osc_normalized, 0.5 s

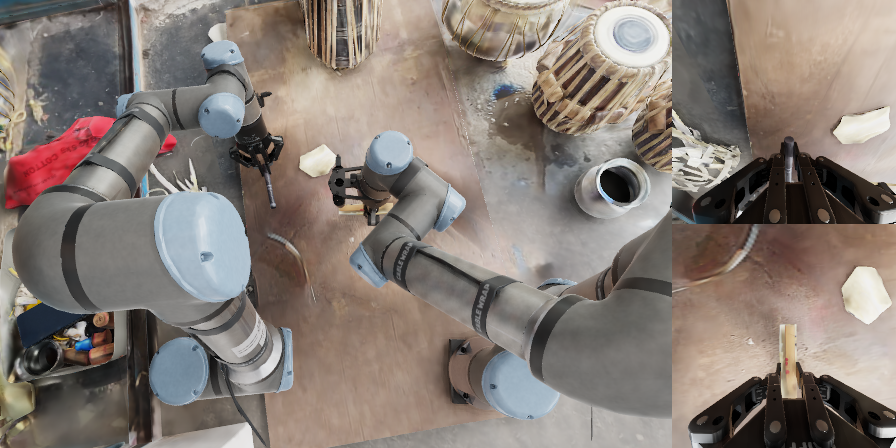R 371 -44 40, -1 7 -100, 100 5 -1, 26. L 466 214 42, -37 -12 -92, 26 -97 2, 15. Camera 82 -3 968, 26 4 -97, 3 -100 -3

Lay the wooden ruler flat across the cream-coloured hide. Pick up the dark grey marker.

[0.138, 0.126, 0.007, -0.004, 0.010, 0.081, 1.00, 0.000, 0.021, 0.009, -0.013, 0.014, 0.148, 0.99]
